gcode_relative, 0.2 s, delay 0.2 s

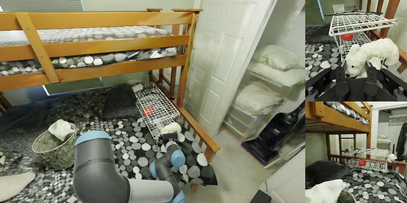R 597 -17 315, 70 55 -45, 62 -78 1, 45. Camera 29 -232 1075, 70 40 -60, 49 -87 0

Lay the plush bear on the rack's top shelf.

G91 G1 X3.9 Y12.5 Z47.0 A-1.2 B-4.7 C-5.0 S5.7
